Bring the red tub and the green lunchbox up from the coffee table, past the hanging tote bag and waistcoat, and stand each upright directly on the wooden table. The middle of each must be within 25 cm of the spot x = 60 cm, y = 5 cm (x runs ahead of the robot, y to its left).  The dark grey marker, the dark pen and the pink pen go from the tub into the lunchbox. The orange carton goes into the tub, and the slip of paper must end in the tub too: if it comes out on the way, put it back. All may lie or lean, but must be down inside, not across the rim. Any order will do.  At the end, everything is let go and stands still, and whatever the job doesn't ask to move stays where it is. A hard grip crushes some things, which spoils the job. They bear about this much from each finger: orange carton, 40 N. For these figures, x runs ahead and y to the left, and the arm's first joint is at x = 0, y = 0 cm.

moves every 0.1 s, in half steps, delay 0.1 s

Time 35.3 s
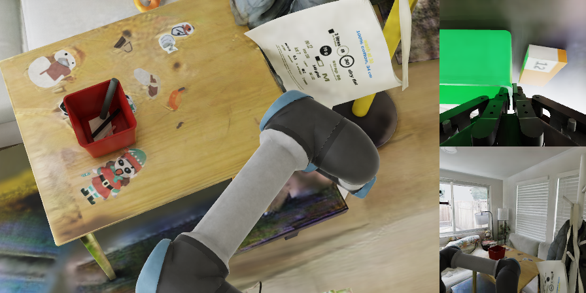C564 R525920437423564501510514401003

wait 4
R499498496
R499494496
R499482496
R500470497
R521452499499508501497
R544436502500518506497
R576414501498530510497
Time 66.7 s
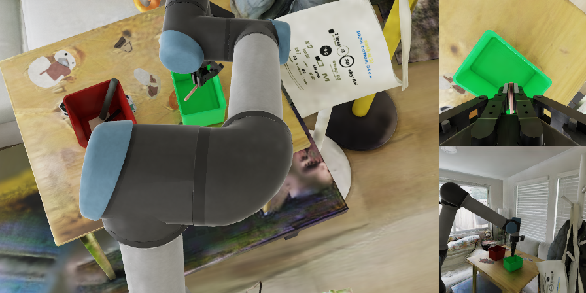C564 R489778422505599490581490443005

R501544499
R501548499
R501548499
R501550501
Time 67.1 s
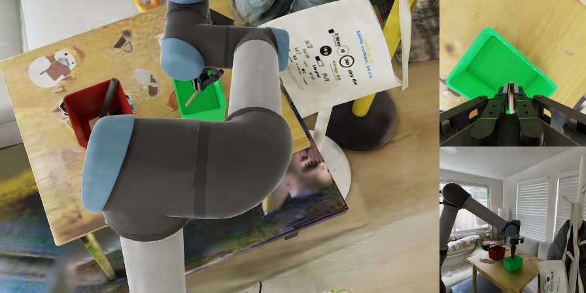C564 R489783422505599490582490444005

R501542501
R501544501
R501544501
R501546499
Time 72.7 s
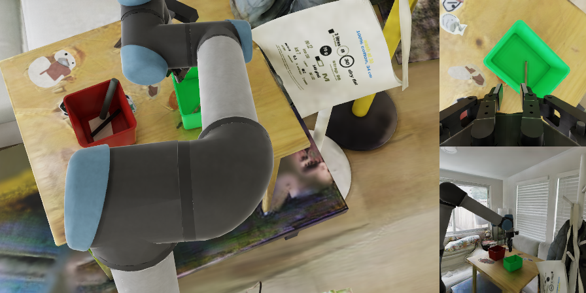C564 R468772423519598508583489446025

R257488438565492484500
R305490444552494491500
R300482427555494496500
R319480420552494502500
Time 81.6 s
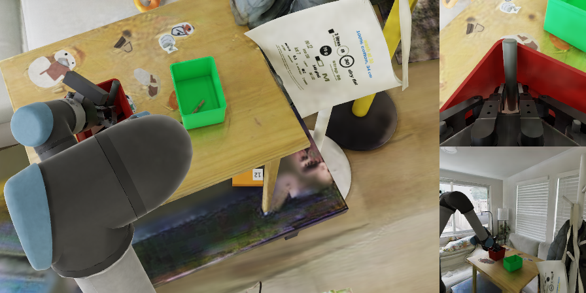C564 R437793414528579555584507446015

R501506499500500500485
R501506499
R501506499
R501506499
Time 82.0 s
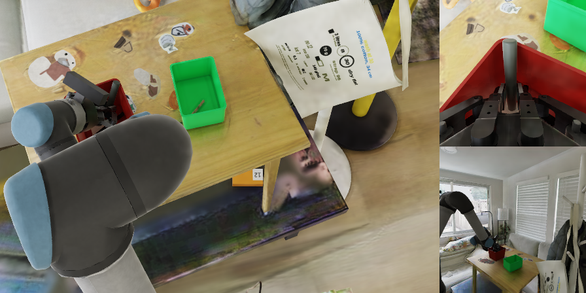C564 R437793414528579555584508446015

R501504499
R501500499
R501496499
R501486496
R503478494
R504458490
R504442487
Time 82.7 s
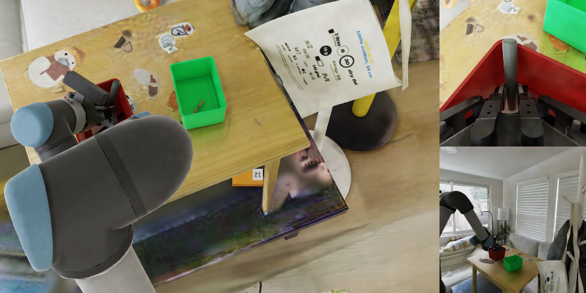C564 R438792414528579555584507446015

R507416482
R510396479
R509386477
R509384477
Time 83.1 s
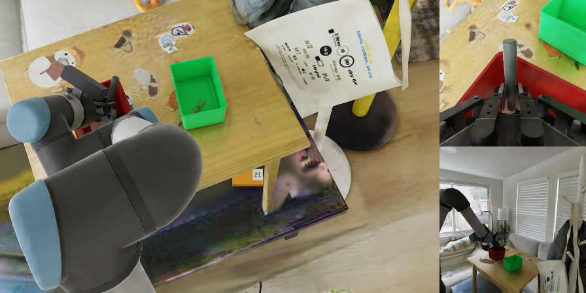C564 R439782412528579554584507446015

R507396479
R506406480
R503426486
R500440489
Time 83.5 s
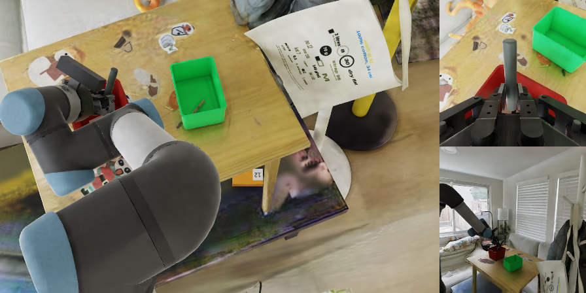C564 R440770409529579554584506446015

R499458493
R499472496
R497480497
R496486499
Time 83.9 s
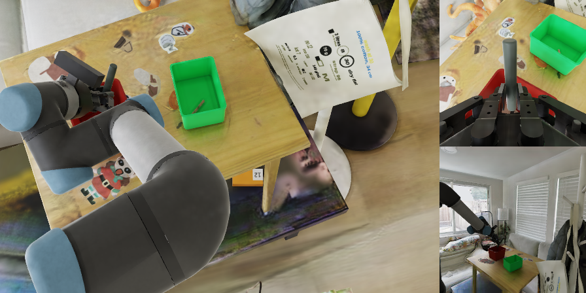C564 R441767408529579554584506446015

R494490500
R494490500
R496492501
R497494500
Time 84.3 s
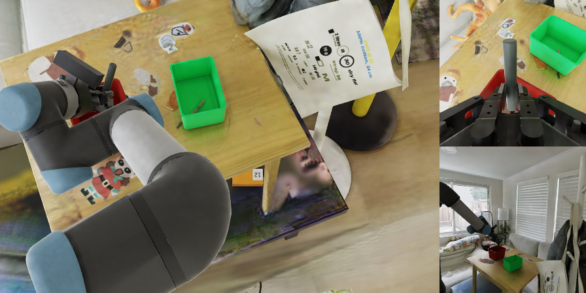C564 R440766408528579554584507446015

hold
hold
hold
hold
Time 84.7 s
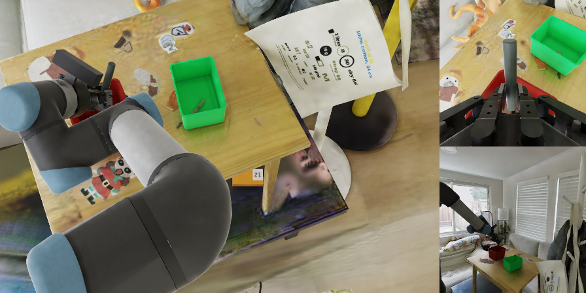C564 R440765408528579555584507446015

hold
R508504506494500500490
R527510519484496498490
R558516536467492498490
R594518553449486502490
R629516564433482509490
R658508564425478520490
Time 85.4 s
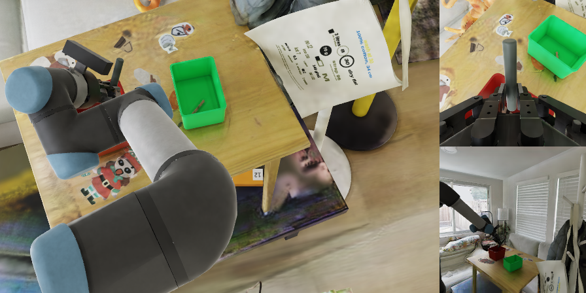C564 R447767413526586543586499449015

R676492557422476532490
R683474545426476544490
R678456530436478554490
R664444519448482559490
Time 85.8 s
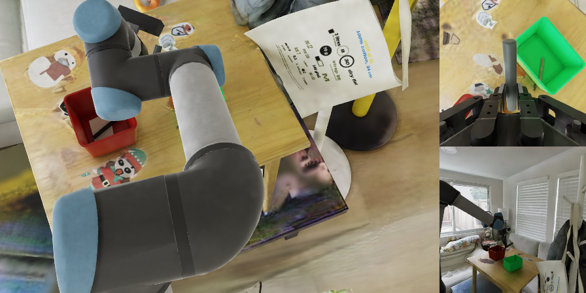C564 R468766420511598514591495459015

R637440512461486555490
R603448505475492544490
R566462502487496530490
R540476500493498518490
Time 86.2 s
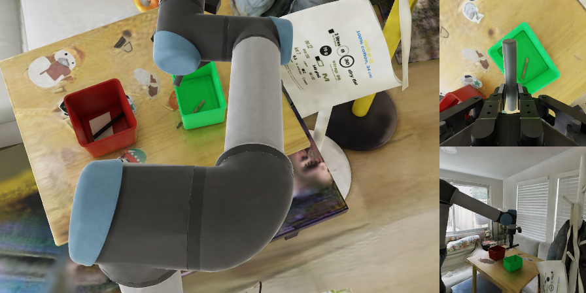C564 R483760421490599499593509464015

R523488500497500508490
R511494500
R507496501
R504498501
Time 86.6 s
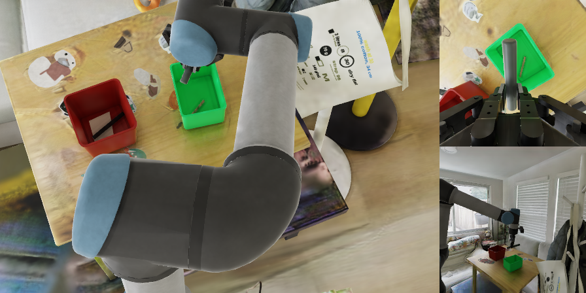C564 R486759421486599497593512464015

R504498501
hold
hold
hold
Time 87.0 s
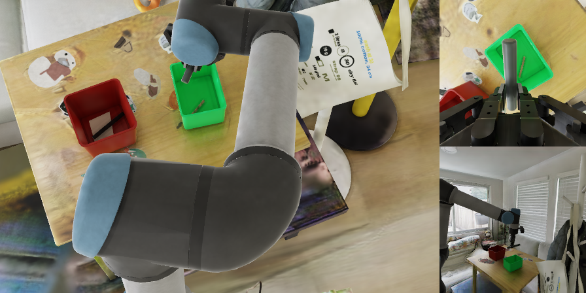C564 R486758421486599497592512464015

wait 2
R499512499
R500524500
R500536500
R499546499
R499552499
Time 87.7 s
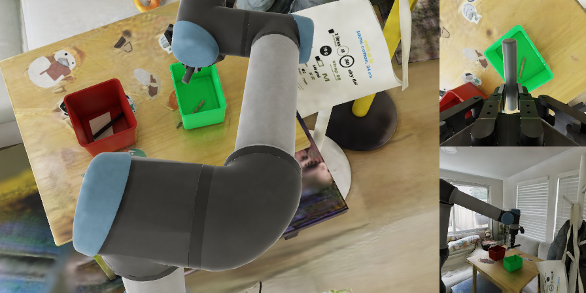C564 R486760421486599498592512464015

R499556499
R499556499
R500556497
R500556497
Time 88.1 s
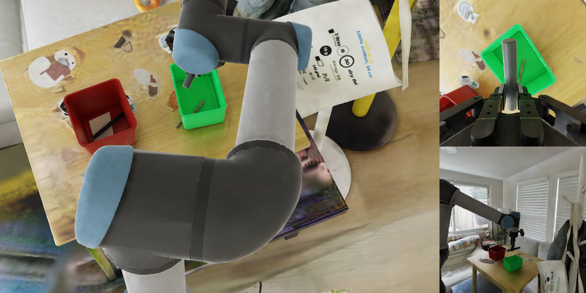C564 R486766421486599498592512464015

R500558497
R500558497
R500558497
R500558497
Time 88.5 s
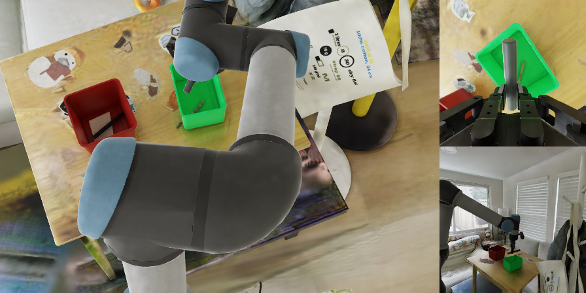C564 R486772422486599498592512464015

R500556497
R500556497
R500558497
R500558497
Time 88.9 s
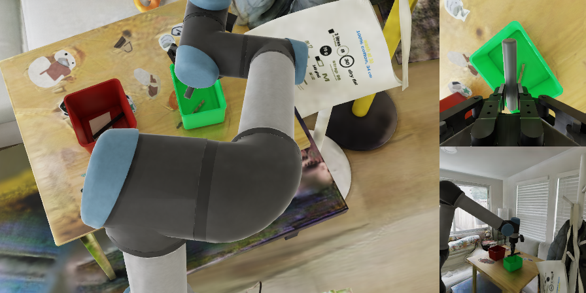C564 R486777422486599498592512464015

R500558497
R500556497
R500556494
R500556494
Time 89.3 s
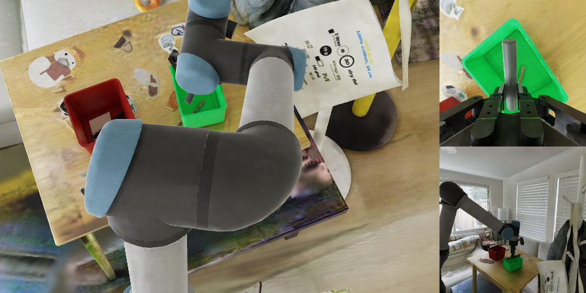C564 R486783422486599498592512464015

R500556494
R500558494
R500554497
R500550497
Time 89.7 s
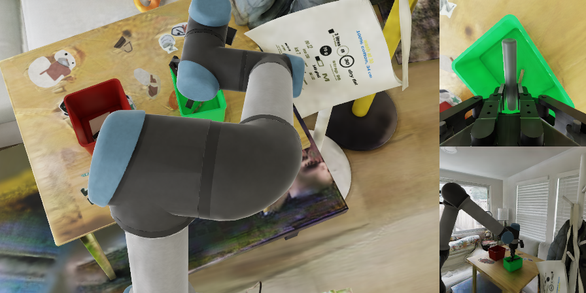C564 R486789422486599498592512464015

R500544497
R500534494
R500528494
R500520494499500501514
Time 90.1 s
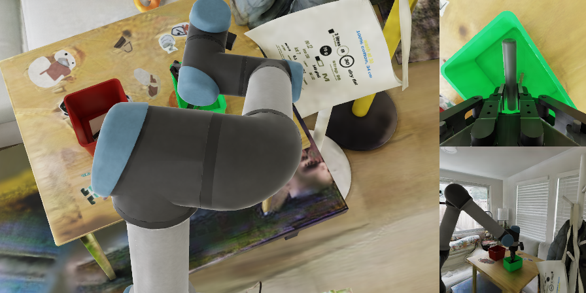C564 R486793422486599498592512464015

R500516494499500501513
R499512496499500501513
R499510496499500501513
R499508496497500500508
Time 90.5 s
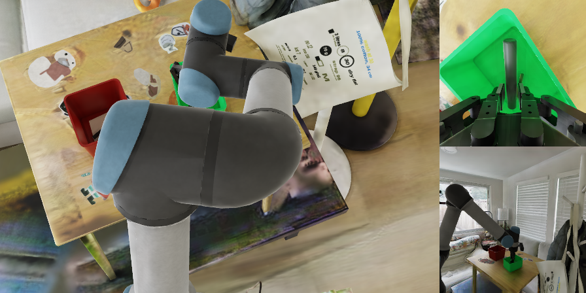C564 R486794422486599498592513464028

R500506497
R500504497
hold
hold
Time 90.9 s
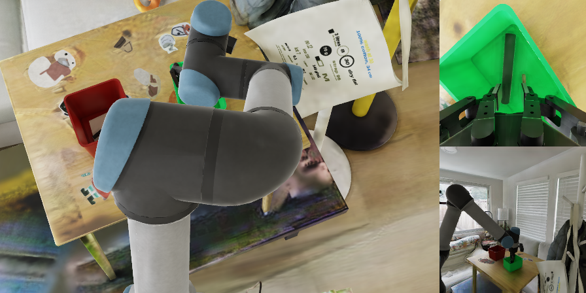C564 R486795421486599497592512464028

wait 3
R500492503
R500488503
R499478501
R499468501
R499446501
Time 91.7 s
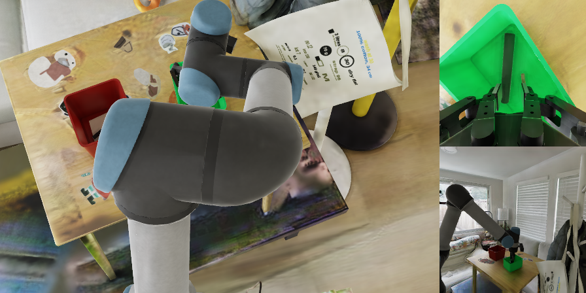C564 R486794421486599496592512464028

R499428501
R499408501
R499394501
R499396501
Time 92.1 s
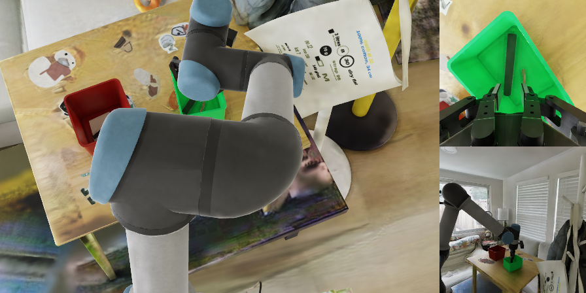C564 R486786421486599496592512464028

R499402501
R499420501
R499436501
R499456501
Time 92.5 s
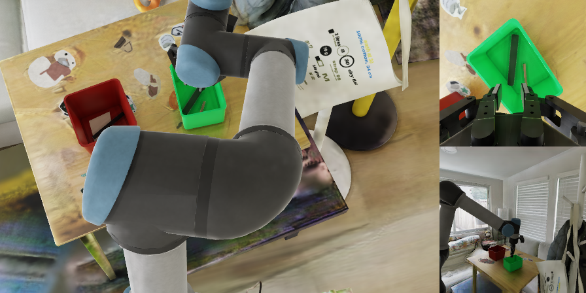C564 R486775421486599496592512464028

R499472501
R499482501
R500490500
R499494499
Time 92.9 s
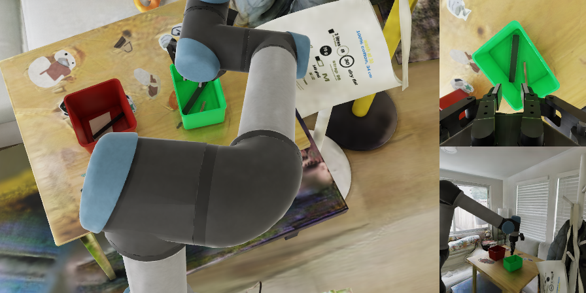C564 R486772421486599497592512464028

R499496499
hold
hold
hold
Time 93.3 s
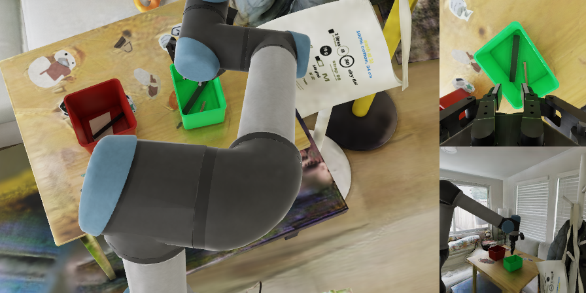C564 R486771421486599497592512464028

R500504500
R500504500
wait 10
R487500498501500499500
R448502495503500494500
R394506486506502486500
R336508473509504480500
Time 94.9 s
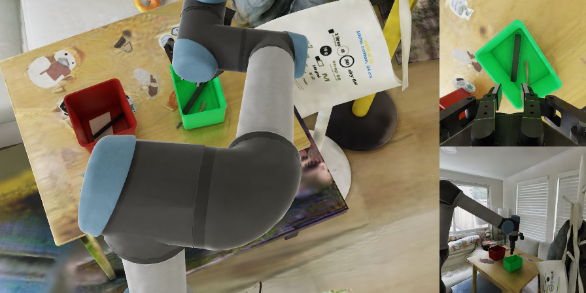C564 R483772421487599498593511464028

R287508456516506476500
R259508439520508475500
R307506448517506480500
R311502438519506485500
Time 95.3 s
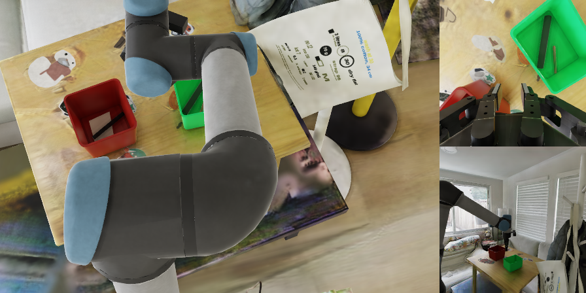C564 R458773416497600504592504462028

R332500437520506489500
R361500443517506492500
R402500456511504494500
R440500472509504497500
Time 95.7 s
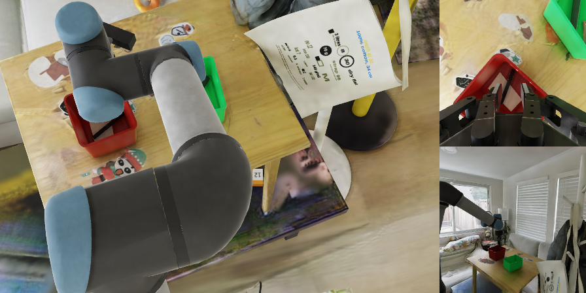C564 R439773409502599511592503460028

R469500485
R486500491
R494500497
hold
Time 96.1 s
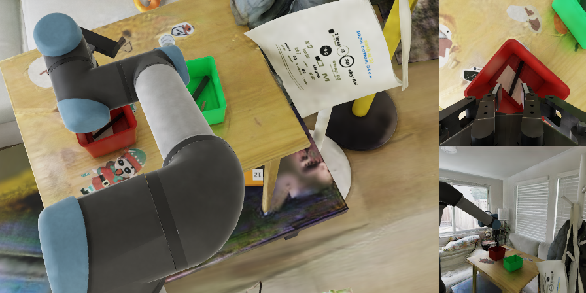C564 R435773407502599513591503460028

hold
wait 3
R504510496494504500500
R509522494489510503500
R511528492487512504500
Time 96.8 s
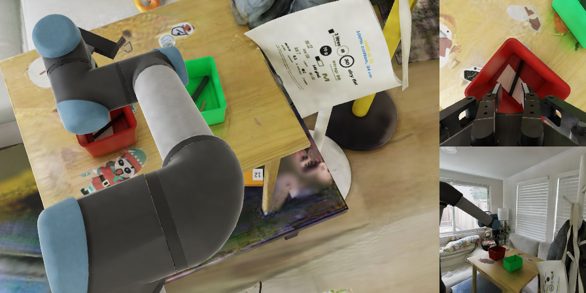C564 R435774407503599512591503459028

R509536494487512504500
R507540499491508503500
R504546499494504503500
R504550499
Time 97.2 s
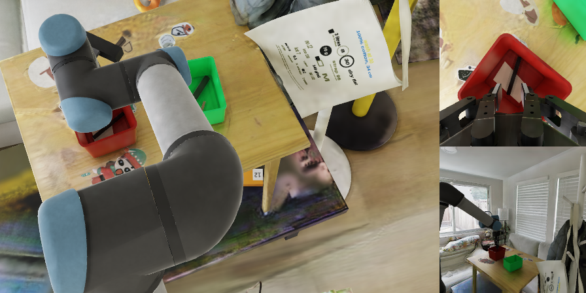C564 R436778406502600508589502455028

R503550500
R504552501
R504546501
R503546503
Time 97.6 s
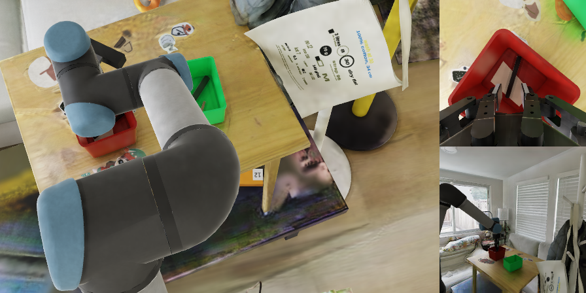C564 R436784406501600507589502455028

R503548503
R503548503
R503550500
R503550500
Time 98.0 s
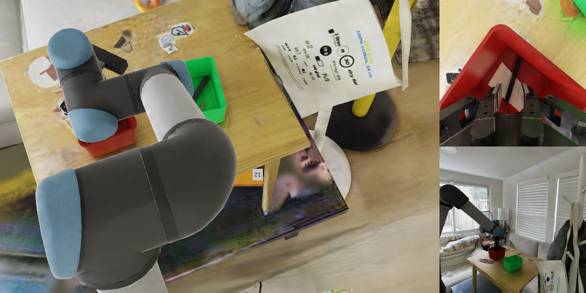C564 R436789406501600507589502455028

R503552500
R503548500
R501544501
R503540503
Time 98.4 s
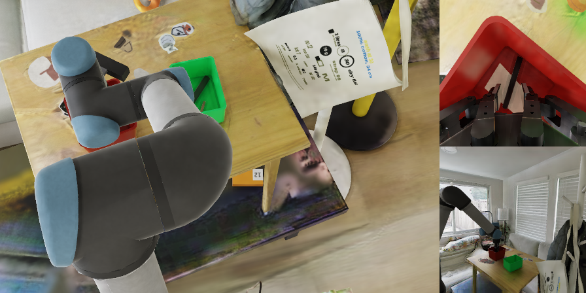C564 R436795406501600507589502455028

R503532503
R501526501
R501518501
R503514500
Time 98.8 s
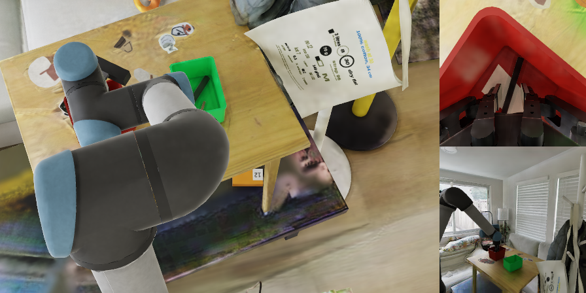C564 R436799406501600507589502455028

R503508500500502500472
R503506500500502500472
R501504501500502500472
hold
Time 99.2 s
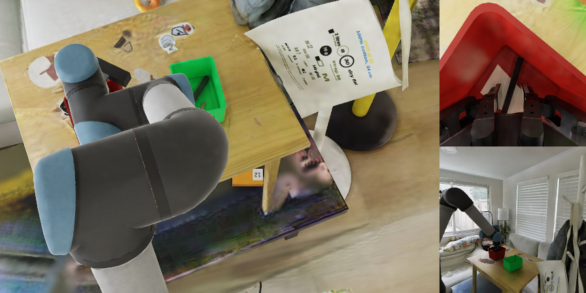C564 R436799406501600507589502454015

R501502501500500500485
R501502501500500500491
R501500501500500500491
R501500501500500500491
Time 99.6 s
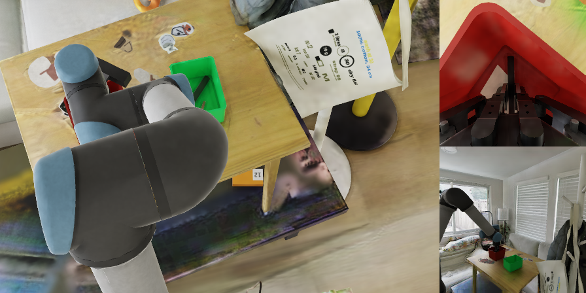C564 R436800406501600507589502454009

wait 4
R503496500
R501492499
R500482500
R500474500
R500454500
R499436501
R499408501
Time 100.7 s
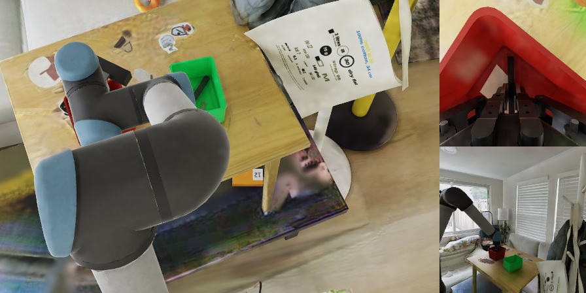C564 R437797406501600507589502454009

R497386503
R497378503
R497376503
R499388501
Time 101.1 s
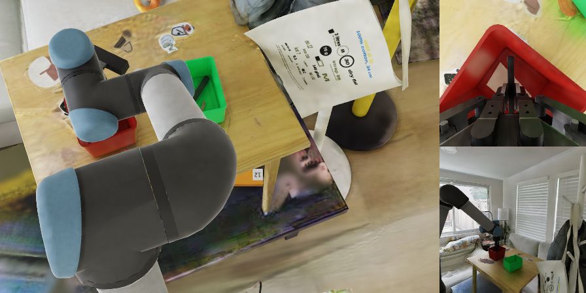C564 R437785406501600506589502454009

R499400501
R499420501
R499436501
R499456501
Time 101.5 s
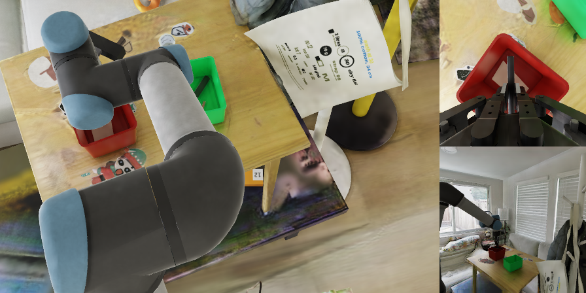C564 R437775406501600506589502454009

R499470501
R497478503
R497484503
R497488503
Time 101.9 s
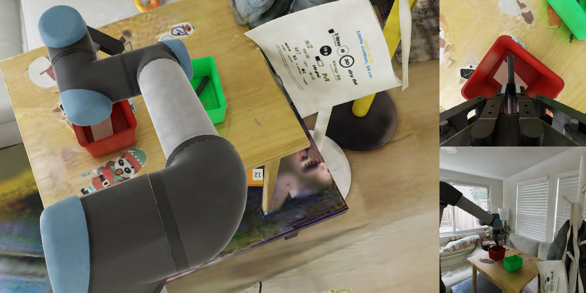C564 R437772406501600506589502454009

R499490501
R499494501
R500496500
hold
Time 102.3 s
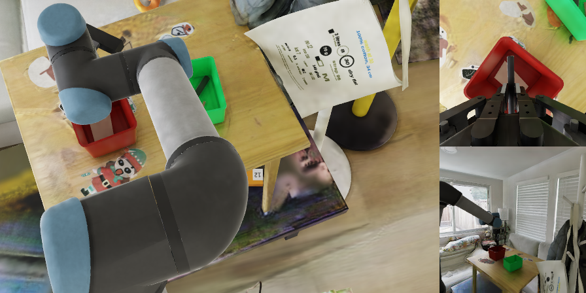C564 R436771406501600507589502454009

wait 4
R528506517
R598512558499500499491
R694522601497502497491
R681522591
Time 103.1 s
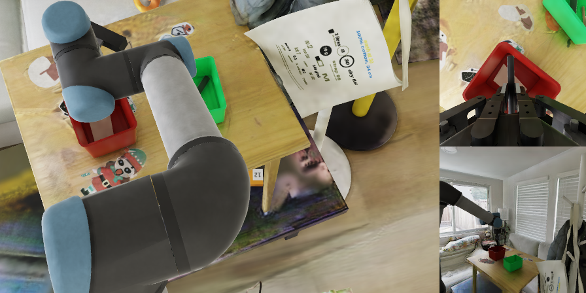C564 R443771410501600507589502454009

R746528606
R691524576
R721526572496502499491
R699524555
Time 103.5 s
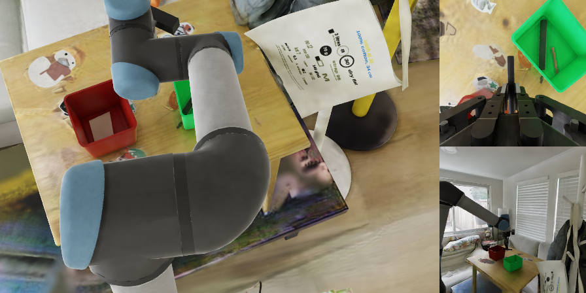C564 R469773422502600507589501454009

R651520537
R600516522
R555512511
R528510503
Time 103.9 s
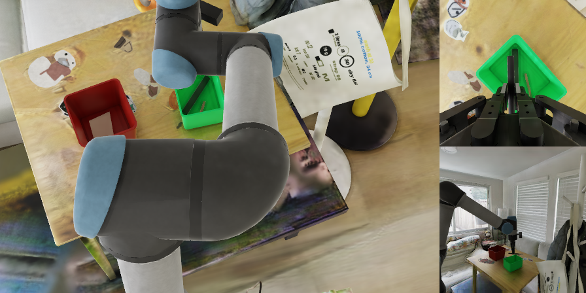C564 R486775427503600506588500453009

R511508500
R501504499
R493502499
R490500498
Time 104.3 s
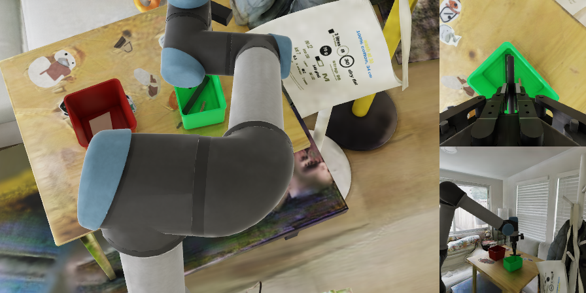C564 R489776427503600505588500453009

R490498498
R490498498
R493498499
R496498499
